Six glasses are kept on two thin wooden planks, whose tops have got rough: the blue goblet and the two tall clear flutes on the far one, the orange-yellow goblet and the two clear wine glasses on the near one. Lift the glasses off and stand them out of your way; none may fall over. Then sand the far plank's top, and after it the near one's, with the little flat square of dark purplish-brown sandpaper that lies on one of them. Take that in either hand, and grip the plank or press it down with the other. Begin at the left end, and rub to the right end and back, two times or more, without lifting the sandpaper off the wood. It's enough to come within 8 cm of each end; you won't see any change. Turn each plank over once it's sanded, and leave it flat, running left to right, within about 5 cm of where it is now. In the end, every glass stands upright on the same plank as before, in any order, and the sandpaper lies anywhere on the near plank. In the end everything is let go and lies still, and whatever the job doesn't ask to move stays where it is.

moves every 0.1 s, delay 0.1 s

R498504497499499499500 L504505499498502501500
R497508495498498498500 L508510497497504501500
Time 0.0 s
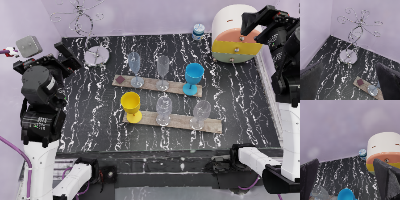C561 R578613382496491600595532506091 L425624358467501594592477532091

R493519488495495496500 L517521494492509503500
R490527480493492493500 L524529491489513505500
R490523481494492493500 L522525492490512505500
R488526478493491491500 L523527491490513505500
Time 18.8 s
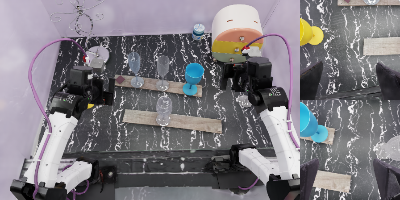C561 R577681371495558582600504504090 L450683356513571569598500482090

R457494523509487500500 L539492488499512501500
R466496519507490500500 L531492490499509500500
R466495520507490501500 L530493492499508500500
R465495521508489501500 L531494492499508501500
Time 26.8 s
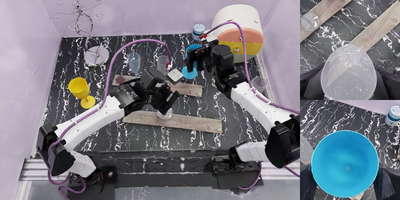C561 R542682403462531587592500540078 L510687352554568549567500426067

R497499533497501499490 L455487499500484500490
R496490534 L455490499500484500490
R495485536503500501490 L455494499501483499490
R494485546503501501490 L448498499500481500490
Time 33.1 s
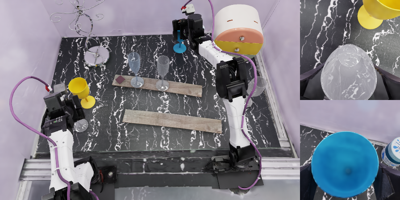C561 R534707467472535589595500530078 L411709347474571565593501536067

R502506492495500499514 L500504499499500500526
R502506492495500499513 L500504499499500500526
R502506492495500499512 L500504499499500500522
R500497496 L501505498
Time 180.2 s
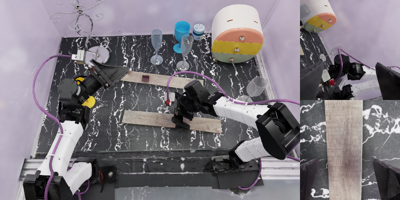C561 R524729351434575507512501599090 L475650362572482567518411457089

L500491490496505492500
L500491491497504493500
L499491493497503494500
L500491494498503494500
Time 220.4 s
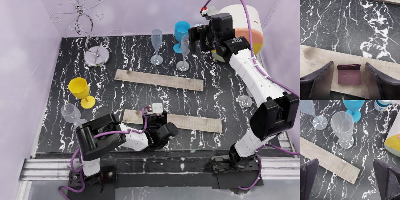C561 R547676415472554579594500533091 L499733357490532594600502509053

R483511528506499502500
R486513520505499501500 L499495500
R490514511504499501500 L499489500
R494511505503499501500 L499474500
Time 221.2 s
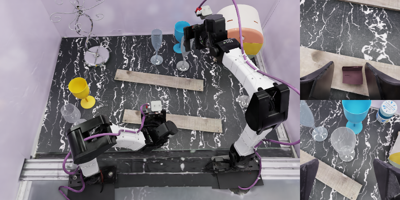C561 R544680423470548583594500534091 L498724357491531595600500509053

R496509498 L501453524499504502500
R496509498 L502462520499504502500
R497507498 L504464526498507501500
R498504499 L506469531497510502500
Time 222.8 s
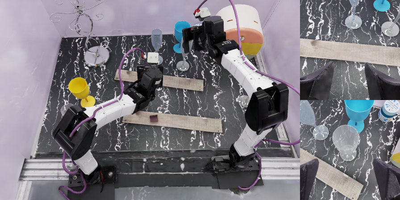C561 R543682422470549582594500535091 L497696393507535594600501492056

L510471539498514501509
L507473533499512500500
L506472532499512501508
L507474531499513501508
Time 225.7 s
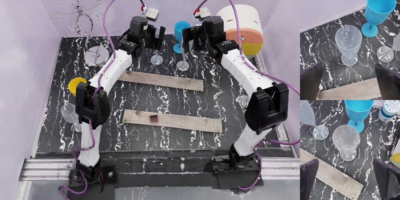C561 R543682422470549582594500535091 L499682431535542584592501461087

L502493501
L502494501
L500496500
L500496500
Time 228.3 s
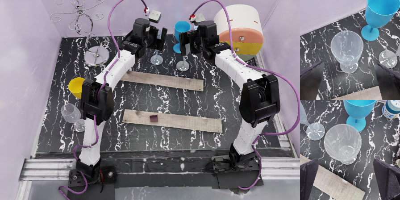C561 R541695428471552580594500534091 L502691437537541583591501459087

R492504513505499501500 L504513516502499499500
R491504513504499501500 L504510516502499498500
R492506511503499501500 L503513514
R492505509 L502518511
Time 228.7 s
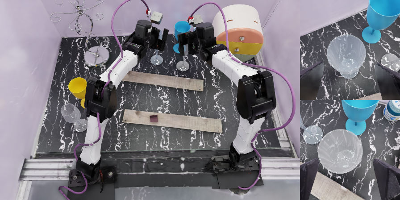C561 R540700432471551581594500534091 L504694441537539584591501459087

R493500507503499501500 L500517508
R493498506503499501500 L500515508
R493498506503499501500 L500513509
R492501507 L500513510
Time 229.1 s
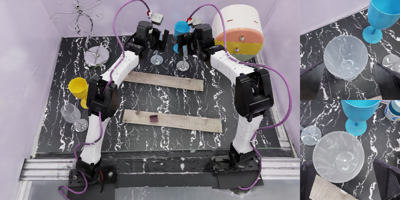C561 R539702433471551581594500534091 L504697443537540584591501459087

R493501506 L500514509
R493499505 L499514507
R493494504503499501500 L498512506
R493491503503499501500 L498509505
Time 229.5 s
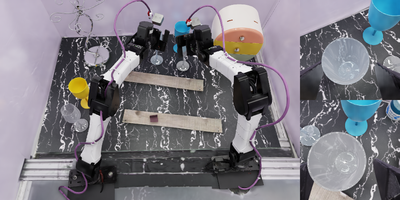C561 R539704434471551581594500534091 L505699444537540584591501459087

R494492503503499501500 L498507505
R494492502 L498507505
R494493502 L498508505
R495494502 L498508504
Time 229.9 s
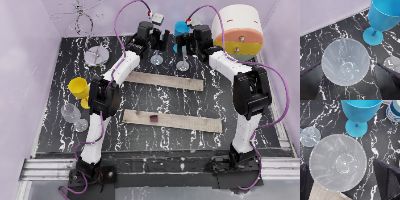C561 R538703434471550581594500534091 L505699444537539584591501459087

R497494502 L498507502
R499495502 L499503500
R500496502
R500496502
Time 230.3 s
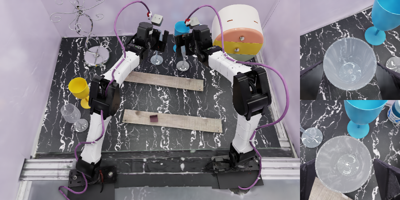C561 R537703434470550581594500535091 L504701445536540584592501460087

R500496502
R500497501
hold
hold
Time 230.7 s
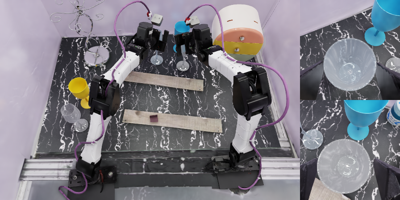C561 R537702435470549582594500535091 L504701445536540584592500460087

hold
hold
hold
hold
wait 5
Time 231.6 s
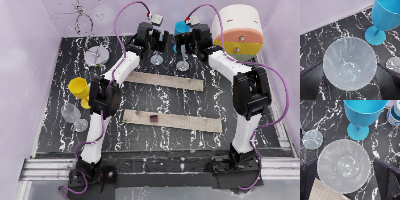C561 R537702435470549582594500534091 L504702445536540584592500460087

L500498500
L500498500
R501501499500500500460 L500498500501500500460
R501501499500500500460 L500498500501500500460
R501501499500500500460 L500498500501500500465
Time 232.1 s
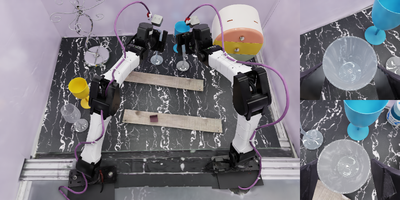C561 R537702435470549582594500534052 L504702445536540584592500460051

R501501499500500500488 L500496500501500500491
R500501499500500500490 L500496500501500500491
R500501499500500500490 L501496500501500500491
R501501499500500500490 L500496500
R501496499501500500490 L501491500502500499490
R500491499502500501490 L501485500504500499490
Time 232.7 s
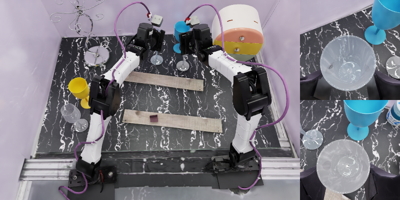C561 R537702435470549582594500534051 L504702445536540584592500460051

R500477500504500501490 L501468500505500498490
R500462500505500502490 L501452500506500498490
R497442497505499502490 L494432496506499498490
R494421495505498502490 L488413492506498498490
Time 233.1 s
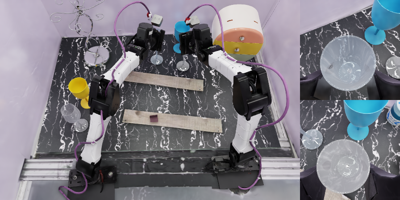C561 R537701434470550581594500534051 L504699445537540584592500460051

R494424497507498502490 L489425492505498498490
R484432488507496503490 L478443484503497499490
R475451477505493502490 L467467478501495500490
R466463471503491501490 L457488473498494501490
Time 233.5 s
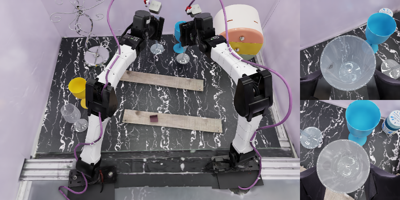C561 R535687434468547582593500536051 L501680441537534586592500460051

R471467477503492501490 L463492482499494501490
R471465478505492502490 L464488487503494499490
R472463478507492503490 L466486488505494498490
R467461475508491504490 L462492480504494499490
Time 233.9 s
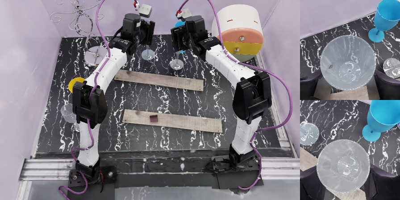C561 R526688427463551578590500543051 L491680434533539586593500464051

R471462478508492504490 L468487486504494499490
R471469476506492503490 L467482488506494498490
R472477476505492503490 L467482488507494498490
R469483474504491502490 L461492481504493499490
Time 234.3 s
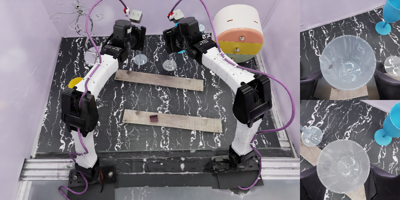C561 R516684421456548575586500551051 L481680426529538588595500469051

R475483478504493502490 L469493487503494499490
R477491480504493502490 L471499490503495499490
R482497483504495502490 L475507492503496499490
R484502485503495502490 L475519490501496500490
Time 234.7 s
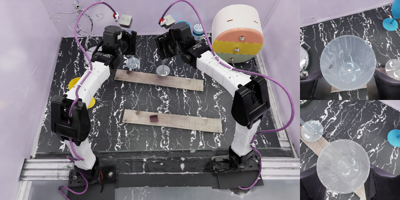C561 R508688414451551571582500557051 L472681419524537590596501474051

R487501490504496503490 L481522494500497500490
R490495496505497504490 L489515501
R493494500506498504490 L495510504503499499490
R494493501506499504490 L497507505503499499490
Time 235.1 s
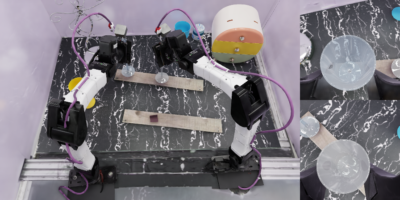C561 R506694411450553568581500559051 L467689416521541589597501476051

R494492501506499504490 L497506506
R494491501505499503490 L497504506
R494490501505499503490 L497505506502499500490
R494491502505499503490 L497507506
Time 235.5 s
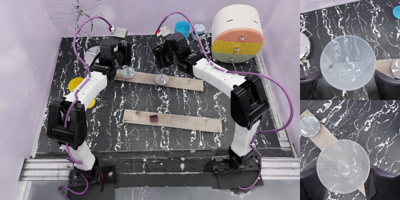C561 R506696411450553568581500559051 L467692416522540589597501476051

R495494502504499503490 L497508506
R496496501504499502490 L497510505500499500490
R496494501504499502490 L497509505
R495492502504499502490 L497507506
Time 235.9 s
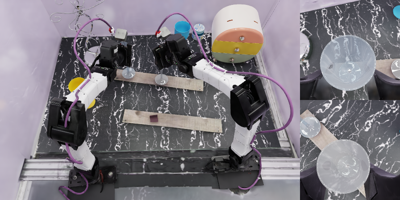C561 R506698411450553569581500559051 L467693416522539589597501476051

R495490502504499503490 L497506506
R495489502504499503490 L497506506
R496491502504499502490 L497506506
R497493501503499502490 L497506506
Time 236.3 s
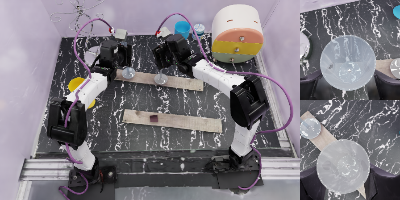C561 R505697411449551569581500559051 L467693416522539590597501476051

R498495500 L498506505
R499496499 L499507505
R500496499 L500507503
R500497499 L500504502
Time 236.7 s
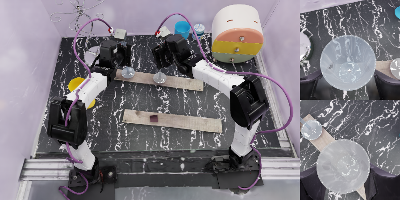C561 R505696412448549570580500559051 L466695417521540589597501477051

R500497499
R501497499 L500496501
R501497499 L500496501
R501497499 L500496501
R500496499 L500497501
R501496499 L501496501
R501497499 L501496501
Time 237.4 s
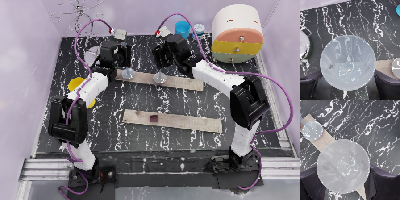C561 R505696411448549570580500559051 L466695417521540589597501477051

L501497500
L501497501
R500503500 L501497500
R500503500 L501496500
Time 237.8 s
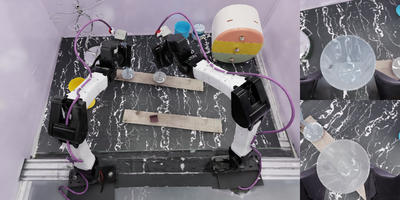C561 R505695411448548570580500559051 L466695417521540589597501477051

R500503500 L501497500
R500503500 L501497500
R500502500 L501497500
R500502500 L500497500
R500502500 L501497500
R500502500 L501498500
R500502500
R500502500
R500502500
R500502500
R501505499 L500503498
R501508499 L499506496
R502512498 L499511494
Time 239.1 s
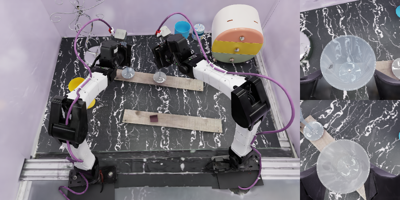C561 R505696411448549570580500559051 L466695417521539590597501477051

R502512498 L498516492
R501509499 L498520490
R500505500 L497522489
R501505499 L498515491
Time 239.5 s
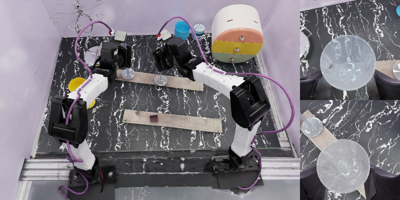C561 R506699410448549570580500559051 L466698417521539590597501477051

R501505499 L498510493
R501505499 L499507494
R501505499 L498507493
R501505499499500499540 L498508493498500501540
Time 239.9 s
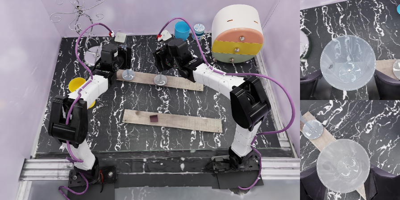C561 R506699410448548571580500559051 L466698417521538590597501477051

R501505498499500499540 L498509492498500501540
R501505498499500499534 L498508493498500501534
R501504499 L499507494
R501502499 L500504497
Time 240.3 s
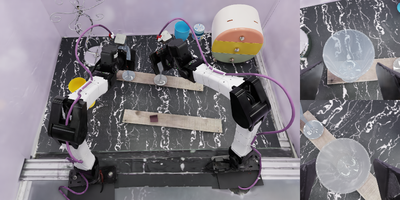C561 R506700410448549570580500559091 L466699415521539590597501477090

L500503499
L500502499
L500502499
L500502499
R502496497 L499498496
R504492495 L499493494
R509479487 L497481486
R514466480 L495471478
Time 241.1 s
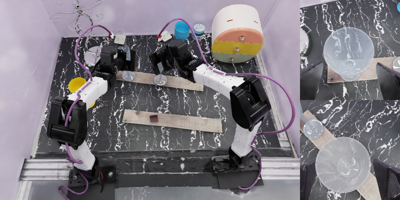C561 R506700410448549570580500559091 L465698414521538590597501477090

R520451472 L491458470
R524442466 L490450464
R531449483499503499500 L484454457495498500500
R536456502499505499500 L480458452493497500500
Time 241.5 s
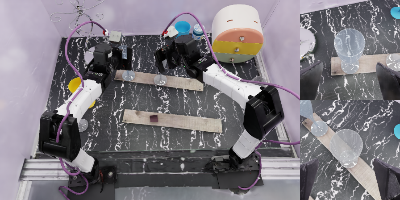C561 R512683401447546571580500559091 L463682404521536591597501477090

R533475526499507499500 L476476454491494500500
R532494539498508498500 L471492457490491500500
R528507545498508498500 L468506461488489500500
R516515535497505498500 L474515473488490501500
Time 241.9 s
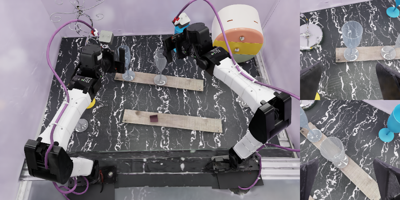C561 R521673409452543577585499553091 L457670391518537591598500481090

R514516536497504499500 L474523471487490501500
R515509539499505500500 L473526469486490501500
R518502548501506501500 L468526463486488500500
R516502540502506501500 L473519471489490500500
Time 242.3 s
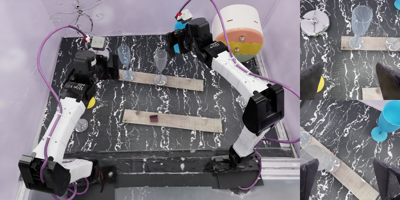C561 R525677419456545578587500549091 L451673381511544589599499488090

R516504541502506501500 L473516471489489500500
R515504542502505501500 L473519470488489500500
R517501551503506502500 L469523464486488500500
R517501544503506501500 L475522470488490500500
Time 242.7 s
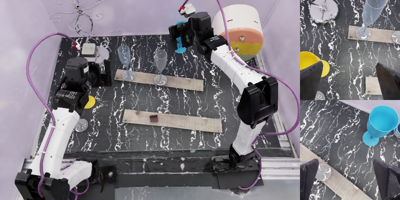C561 R528678429460544580589500545091 L443674373504548588600498497090

R518504542503506501500 L475519469488490500500
R517505542503506501500 L475520468487490500500
R519503550504507502500 L470523463486488500500
R518503543503507501500 L476521470487490500500
